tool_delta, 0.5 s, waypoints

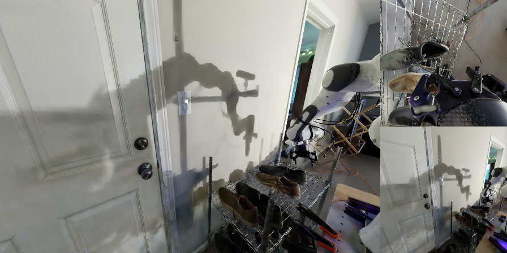R 810 528 760, 19 97 -16, 67 -25 -70, 83. Camera 476, -1 26 96, 100 4 0

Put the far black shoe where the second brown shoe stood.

R567491515501502484505
